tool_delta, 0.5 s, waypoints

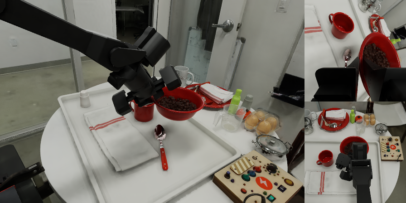R 19 282 499, 33 71 62, 86 -50 12, 4. Camera 461, 3 50 87, 100 -5 0

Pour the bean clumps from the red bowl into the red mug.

R511502504502500505496
